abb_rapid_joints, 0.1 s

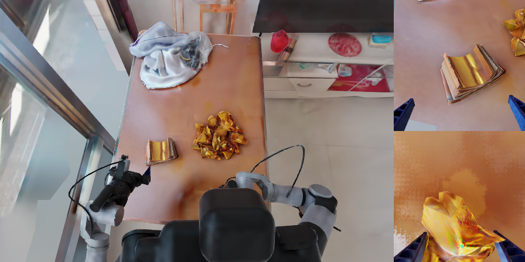R joints -40 -42 62 -126 -45 89 30, 208 -81 48, 6 9 -99, -63 -77 -11, 72. L joints 24 36 26 -142 57 59 96, 342 312 217, 78 -23 -58, -27 -96 3, 103. Camera 47 46 1258, 39 1 -92, -2 -100 -2
T_ROB_R: MoveAbsJ [-40.3,-42.3,61.7,-126.5,-45.1,88.8,30.2], vmax, fine, tool0;
T_ROB_R: g_MoveTo 72.4;
T_ROB_L: MoveAbsJ [24.5,36.0,26.2,-142.1,56.6,58.9,95.9], vmax, fine, tool0;
T_ROB_L: g_MoveTo 103.4;

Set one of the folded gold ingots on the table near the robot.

T_ROB_R: MoveAbsJ [-39.6,-41.9,62.6,-125.2,-44.0,87.7,29.7], vmax, fine, tool0;
T_ROB_R: g_MoveTo 70.4;
